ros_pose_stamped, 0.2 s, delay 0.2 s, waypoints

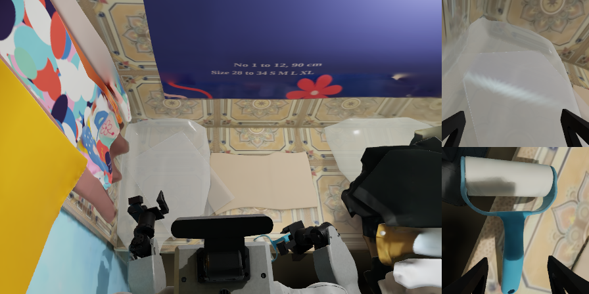R 286 -255 73, 15 41 -90, 88 36 31, 55. L 446 252 156, 94 0 -33, 10 -95 29, 89. Camera -19 8 1353, 49 -2 -87, -4 -100 0
right_pose: {position: {x: 0.2859, y: -0.2546, z: 0.0734}, orientation: {x: -0.524, y: -0.822, z: -0.218, w: 0.046}}
right_gripper: {position: 0.0550}
left_pose: {position: {x: 0.4456, y: 0.2517, z: 0.1563}, orientation: {x: 0.806, y: 0.126, z: 0.572, w: 0.090}}
left_gripper: {position: 0.0895}

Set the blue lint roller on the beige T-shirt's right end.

right_pose: {position: {x: 0.2881, y: -0.2518, z: 0.0612}, orientation: {x: -0.524, y: -0.822, z: -0.220, w: 0.047}}
right_gripper: {position: 0.0483}
left_gripper: {position: 0.0892}
